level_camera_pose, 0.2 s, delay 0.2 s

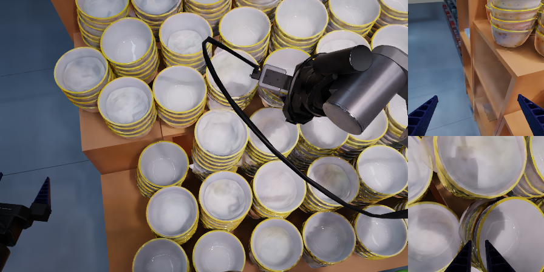R 171 709 401, -29 84 46, 29 -38 88, 19. L -389 787 233, 11 30 95, 99 -2 -10, 103. Camera 1023, 0 92 39, 100 0 0
R543677350471584546529462588019 L403697308511530595599498490103

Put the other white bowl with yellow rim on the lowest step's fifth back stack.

R539672341470584545530464588020
